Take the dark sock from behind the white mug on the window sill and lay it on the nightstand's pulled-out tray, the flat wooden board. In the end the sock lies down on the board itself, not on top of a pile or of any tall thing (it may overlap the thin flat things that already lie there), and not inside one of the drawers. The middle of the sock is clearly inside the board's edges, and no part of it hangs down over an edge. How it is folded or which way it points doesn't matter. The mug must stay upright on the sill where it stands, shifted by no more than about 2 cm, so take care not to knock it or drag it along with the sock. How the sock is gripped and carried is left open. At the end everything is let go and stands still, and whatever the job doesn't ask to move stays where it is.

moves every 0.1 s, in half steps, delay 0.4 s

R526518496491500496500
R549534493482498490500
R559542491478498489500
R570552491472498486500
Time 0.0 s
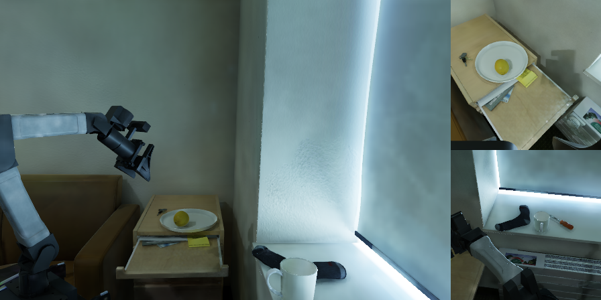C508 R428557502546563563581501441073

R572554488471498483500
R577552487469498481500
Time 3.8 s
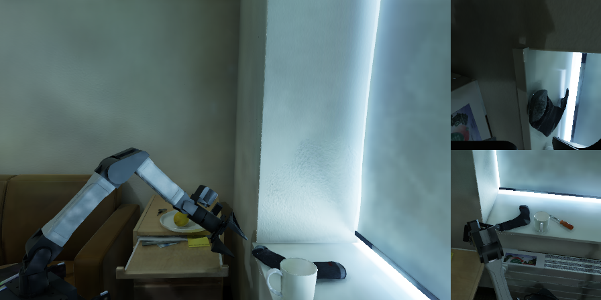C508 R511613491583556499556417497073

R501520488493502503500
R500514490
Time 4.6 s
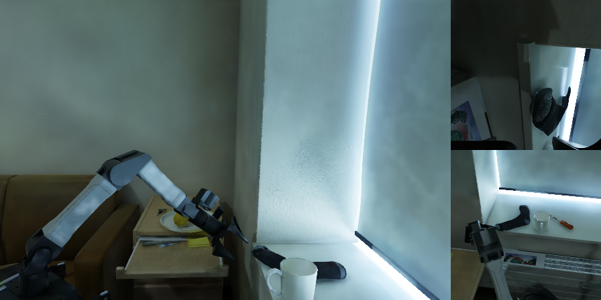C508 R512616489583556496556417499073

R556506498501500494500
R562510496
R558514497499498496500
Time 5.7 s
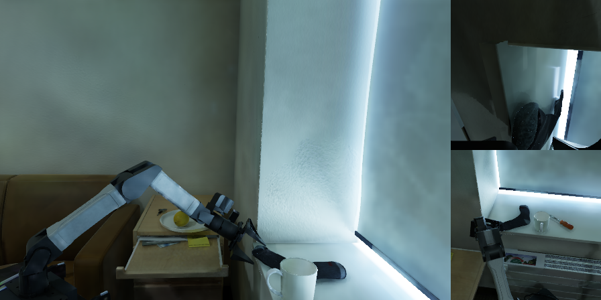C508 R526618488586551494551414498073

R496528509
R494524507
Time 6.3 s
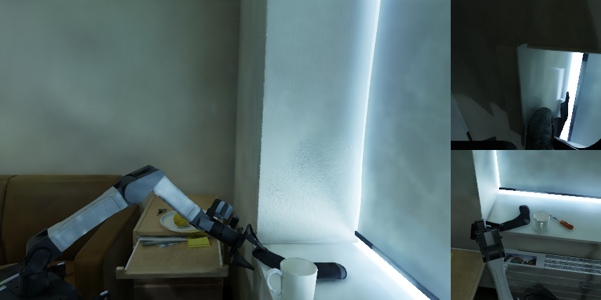C508 R527623488586550494550413498073

R465522511499496506500
R462520506498498508500
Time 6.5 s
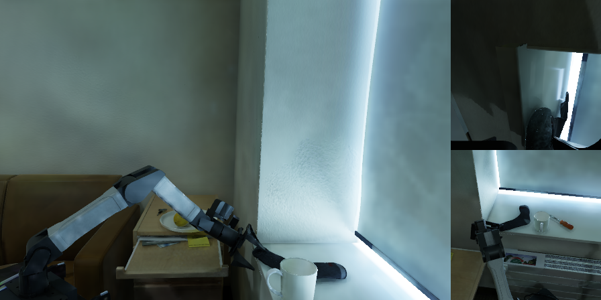C508 R527623488587550494550413498073

R455518508498498510500
R453518510498496510500
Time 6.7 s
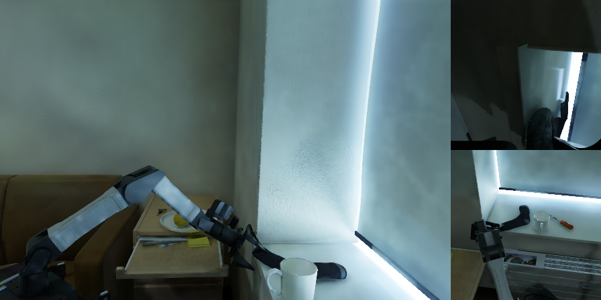C508 R527623488587549494549413498073

R452518512500496510500
R460516514500496510500
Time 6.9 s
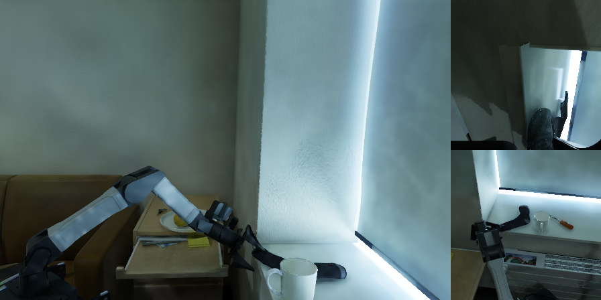C508 R526623488588548494548412497073

R466516513500496510500
R473510512502496511500
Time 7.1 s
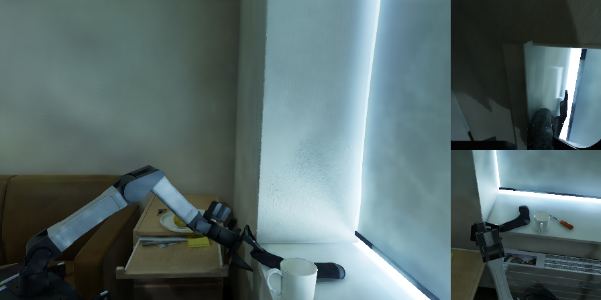C508 R525623487588548494547412498073

R473504512501496513500
R475494513501496504500
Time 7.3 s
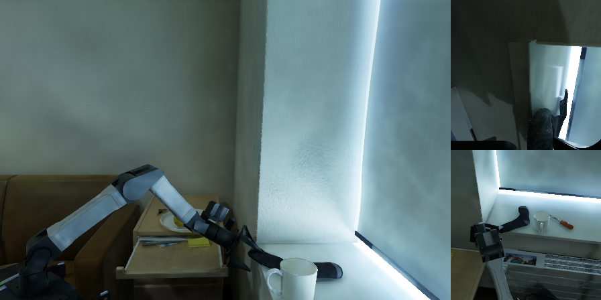C508 R523623487588547494547412498073

R477484511500496498500
R491476512500496492500
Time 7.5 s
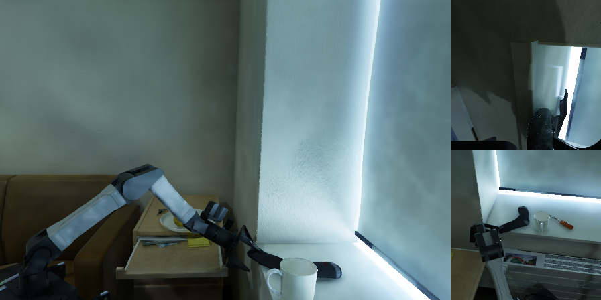C508 R522623488588547493547412498073

R505468513499496485500
R513466513500496484500
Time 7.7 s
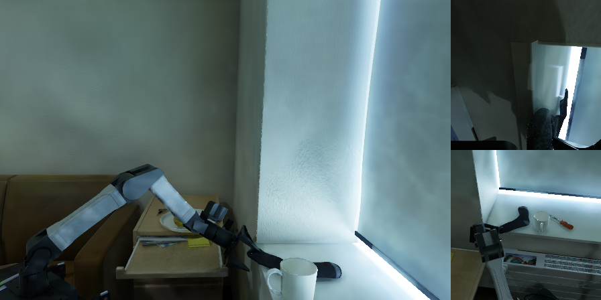C508 R522623488588547493547412498073

R516468512502496482500
R516474510502496484500
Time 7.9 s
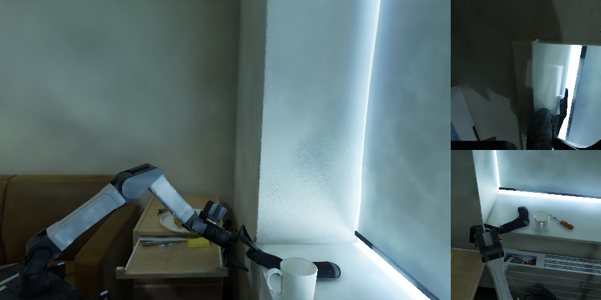C508 R521623487588547493547412498073

R516482510501498486500
R510490510500498490500
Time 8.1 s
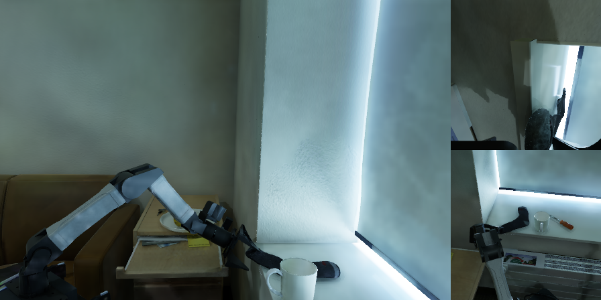C508 R522622488589545493545411499073

R506498510499498494500
R502500509
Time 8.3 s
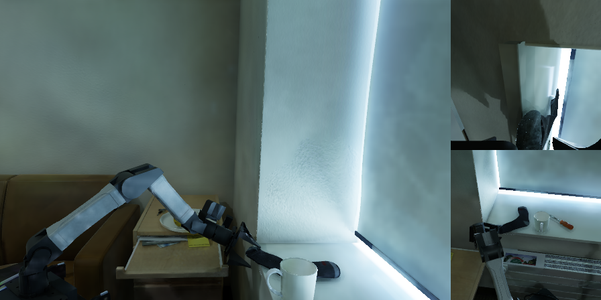C508 R523619488591541494541409499073

R500498508
R500500508
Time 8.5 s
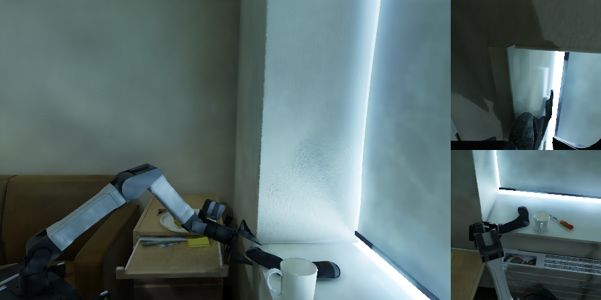C508 R524618489592538495538408499073

R500500508
R500500508
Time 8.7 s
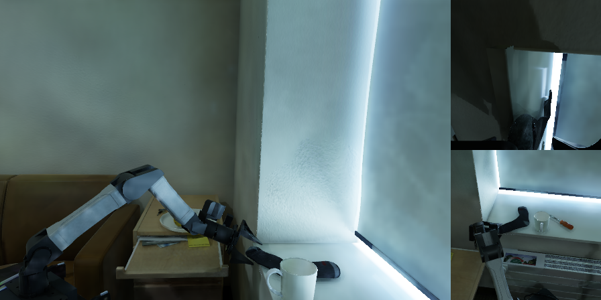C508 R525618489593537495537407500073

R499502504
hold
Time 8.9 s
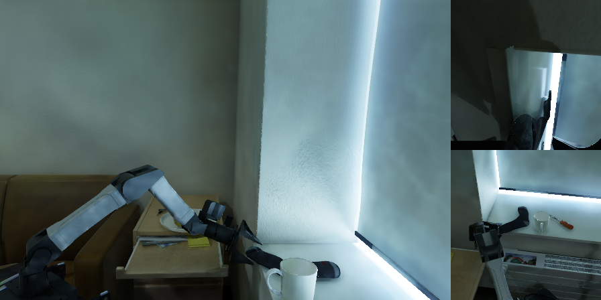C508 R525618489593537495537407500073

hold
hold
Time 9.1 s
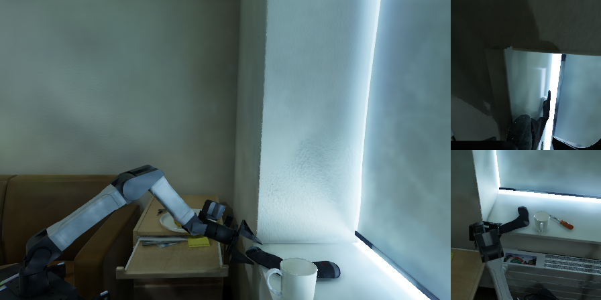C508 R525618489593536495536407500073

hold
R497502495500500500460
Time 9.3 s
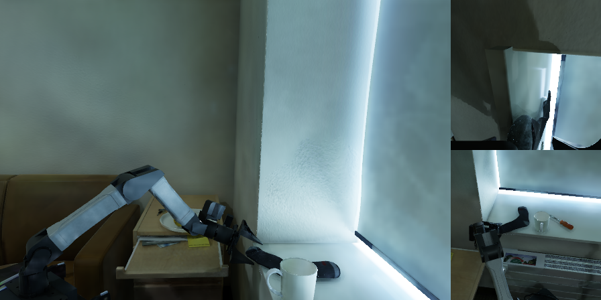C508 R525618489593536495536407500073

R494500488500500500460
R492500488500500500460
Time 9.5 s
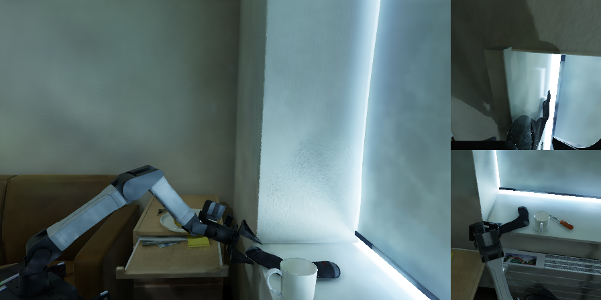C508 R525617489593536495536407500073

R492502490500500502462
R491502494499498504478
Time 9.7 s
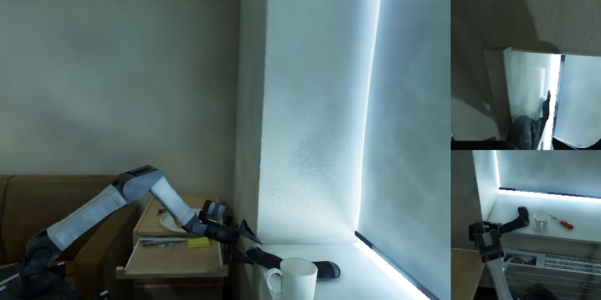C508 R525617489593536495536407500066

R493502494499500504481
R493500494499500504482
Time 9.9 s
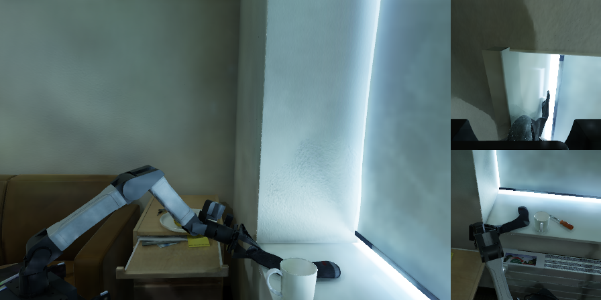C508 R525617489594535495535406499030

R493500494501500504483
R493500494501500504483
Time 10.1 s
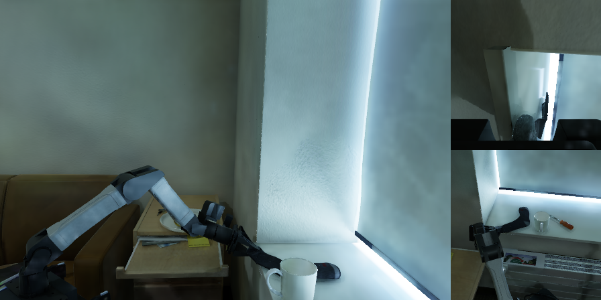C508 R525617489594534495534406499019

R493500494
R497500497
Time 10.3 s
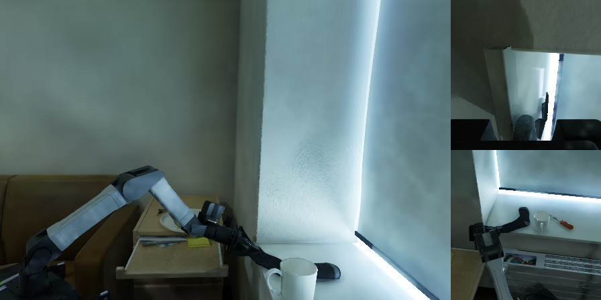C508 R525617489594534495534406500018

hold
hold
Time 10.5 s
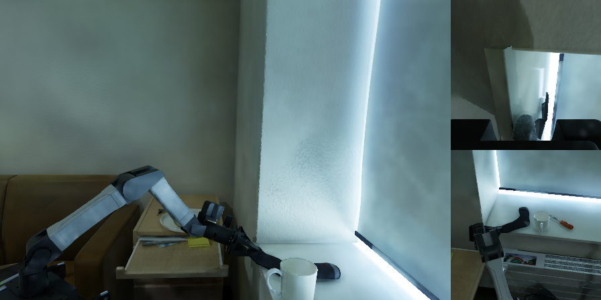C508 R525617489594534495534406500018

hold
hold
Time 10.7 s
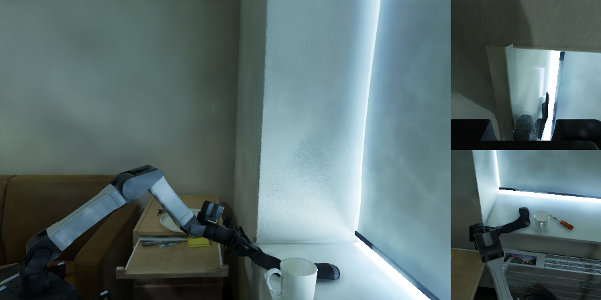C508 R524617488594535495535406500018

hold
hold
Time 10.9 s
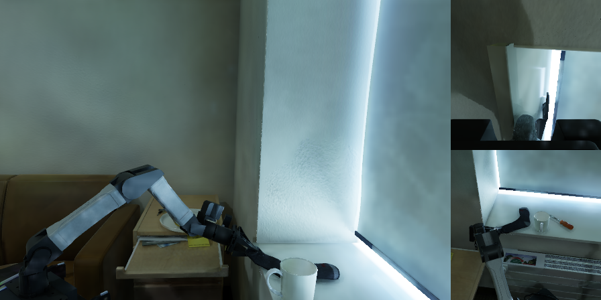C508 R524617488593536495536407500018

hold
R498482502
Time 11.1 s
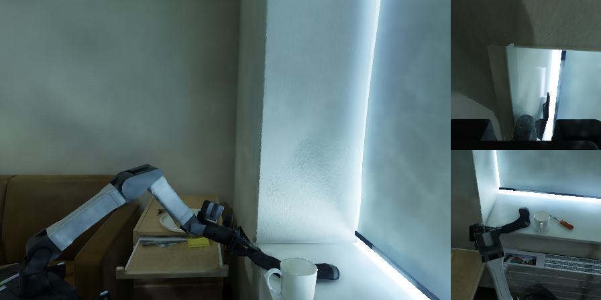C508 R524617488593536495536407500018

R493464505
R486438507
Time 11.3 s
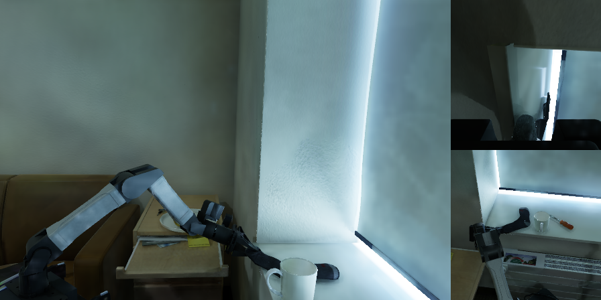C508 R524617488593536495536407500018

R483412511
R482392518502498492490
R482382518502500490490
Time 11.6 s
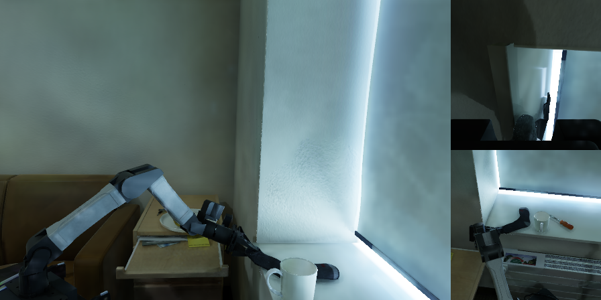C508 R524617488593537495537407500018

R472388522500500492490
R464398525
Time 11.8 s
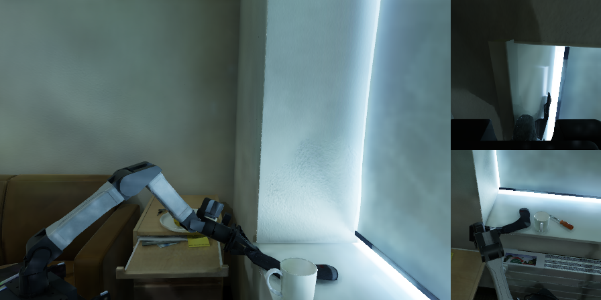C508 R522615487592540495540408500018

R452408522
R447412519
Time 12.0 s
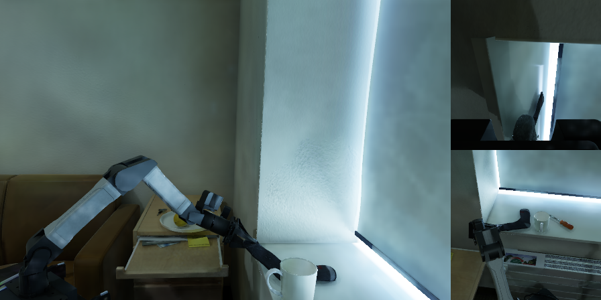C508 R522608487592539495539408499018

R437410517496502499490
R431404515
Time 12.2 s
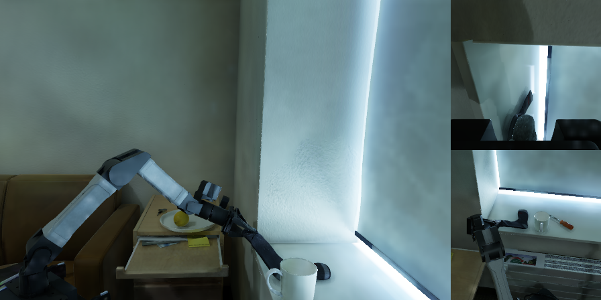C508 R520599489593538496538407499018

R423402515
R421402515498504498490
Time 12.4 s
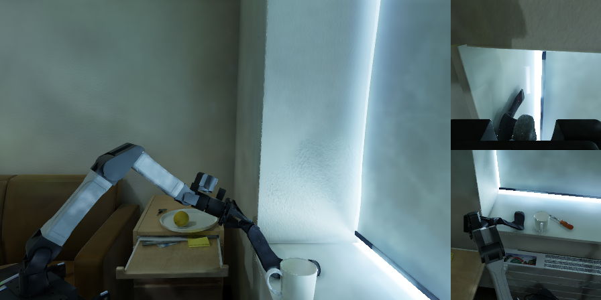C508 R517593490592538497538407499018

R419408515
R421414513
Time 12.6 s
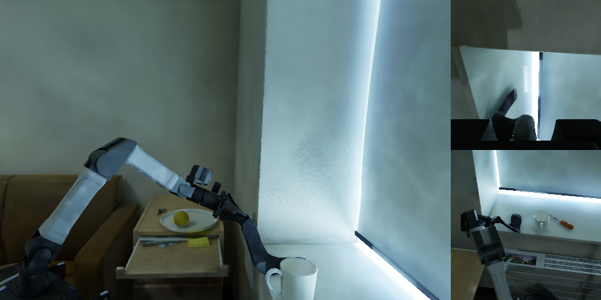C508 R512587491592539497539408500018

R428424508496506499490
R437432506496506499490
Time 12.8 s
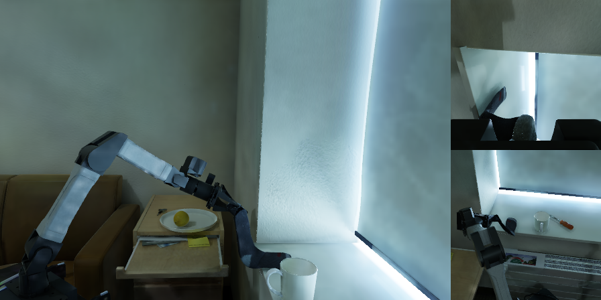C508 R507579493592539497539408500018

R461452501497506497490
R481462502499506496490
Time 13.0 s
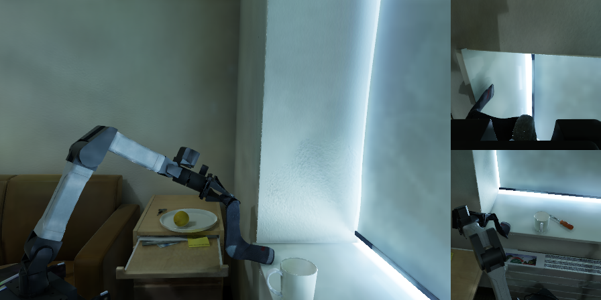C508 R501572495592539498539408499018

R496466501502504492490
R501466504502504490490
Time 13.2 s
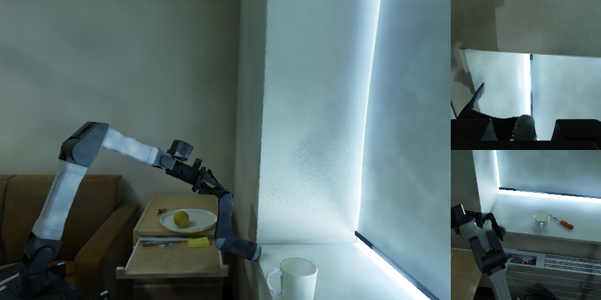C508 R495567496591541498541409500018

R503464507503502488490
R503462507505502489490
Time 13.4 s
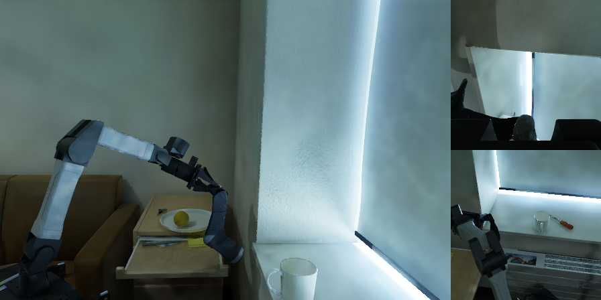C508 R492566495591542497542409501018

R502464509505502489490
R502468509504500491490
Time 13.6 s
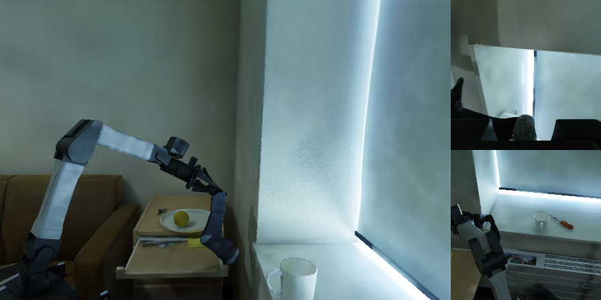C508 R491566495590544496544410502018

R502478509504500493490
R503488505
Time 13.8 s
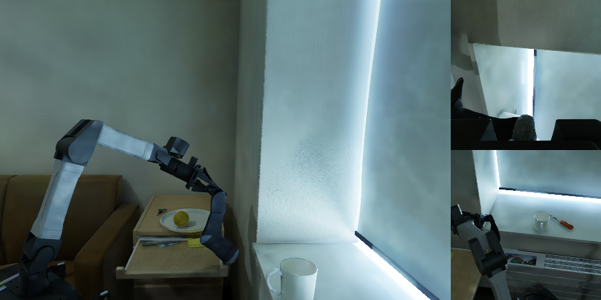C508 R491566495590543495543410502018

R503496503
hold
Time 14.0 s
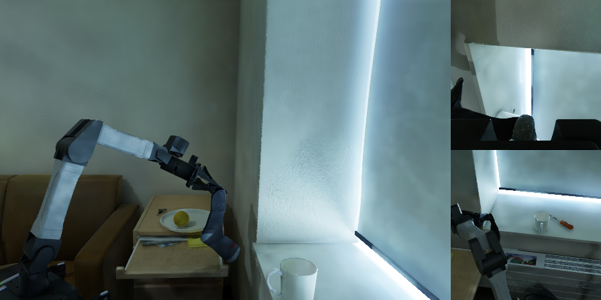C508 R491564495591541494542409501018

hold
R500504500
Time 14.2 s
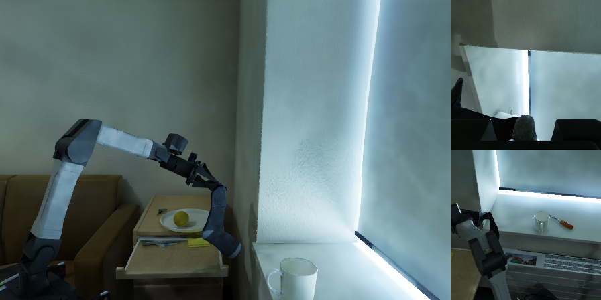C508 R491562496592540495540408499018

R500504500
R500504500
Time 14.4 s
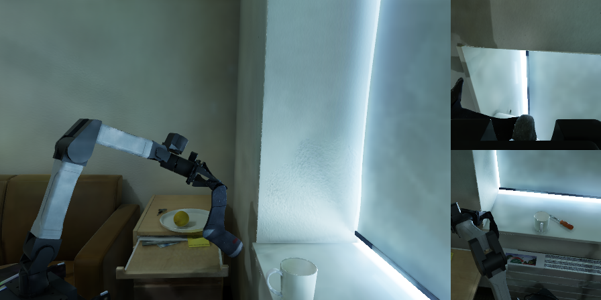C508 R491561496592539495539408499018

R500504500
R500504500
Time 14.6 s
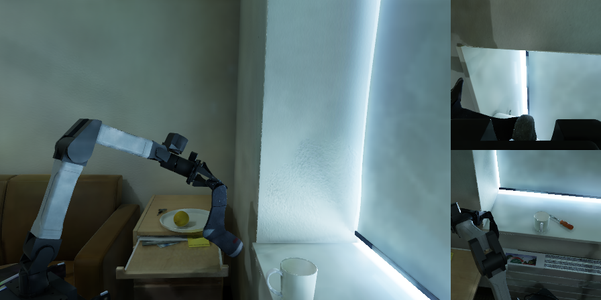C508 R491561496592539495539408499018

R500504500
R500504500
R500504500
R500504500
R500504500
R500504500
R500504500
R498510526500490502490
R495514550500482502490
R493520578499472504490
R490528598499466504490
R495532593499468506490
R497540594497468505490
R499544594496468507490
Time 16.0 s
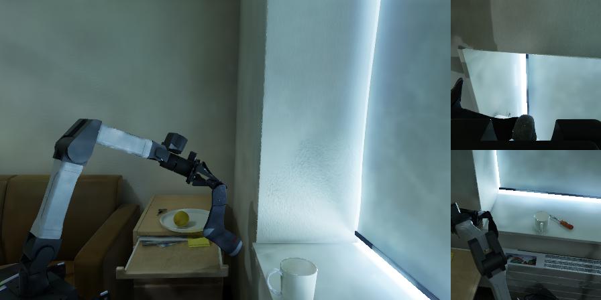C508 R491561498592539498539408501018

R499542586497470505490
R496548589498472508490
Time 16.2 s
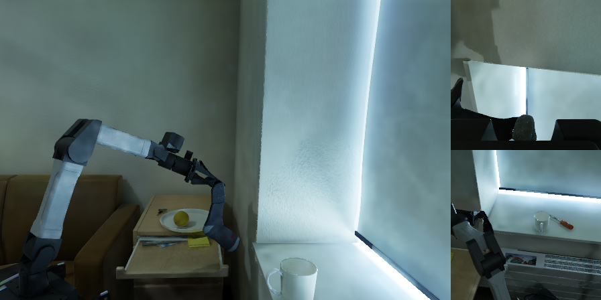C508 R489561505592539506539408503018

R494556591496472507490
R496554583496476507490
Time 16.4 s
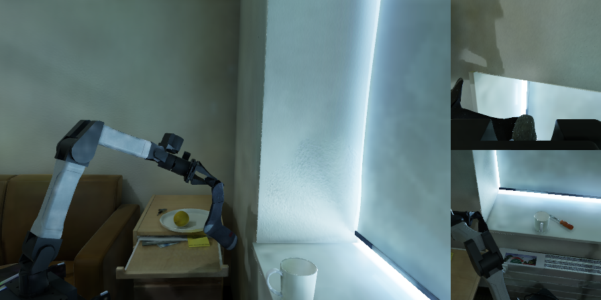C508 R489563511591540512539408506018

R490564582496478507490
R486570581496480507490
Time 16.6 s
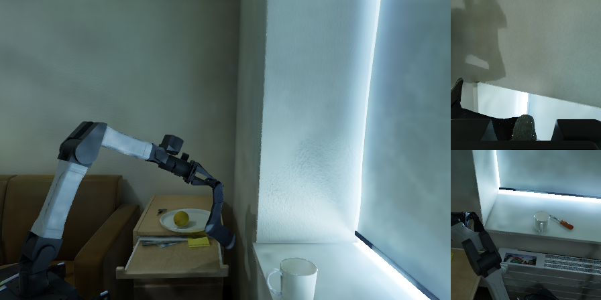C508 R489565517589541518540409510018

R488566571496482507490
R466562562496484509490
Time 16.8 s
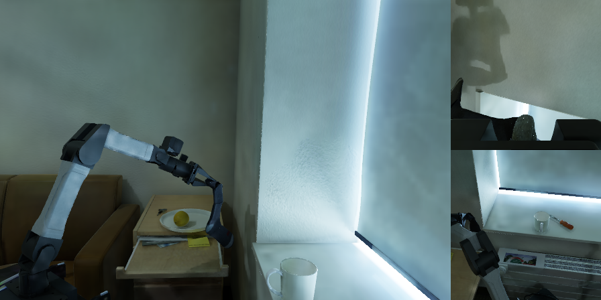C508 R488568523588542524540409512018

R446558549495486511490
R444548539498490510490
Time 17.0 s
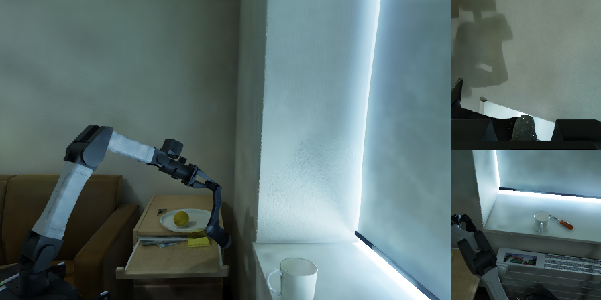C508 R487571528586544528541410515018

R430550521495494511490
R420552502495498513490
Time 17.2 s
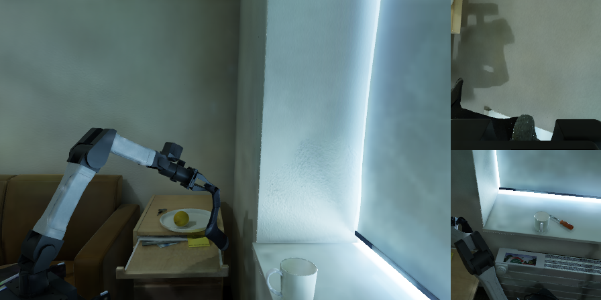C508 R486575533584545531542411517018

R425542489495502513490
R422528482497506512490
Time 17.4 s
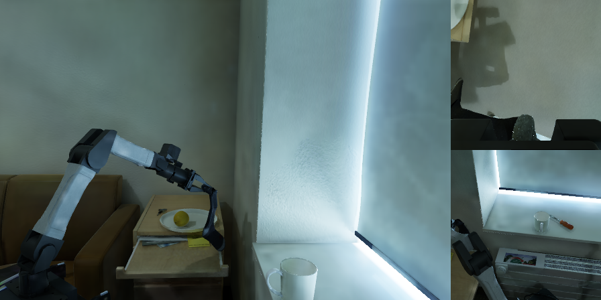C508 R482577537582546534542411519018

R420518480500508510490
R428518476500510510490
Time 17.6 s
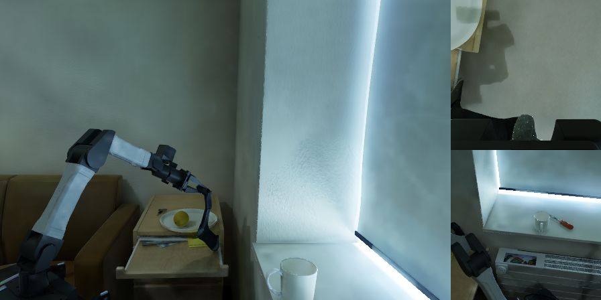C508 R477580540580548536543412521018

R424532475500510510490
R424544473501512513490
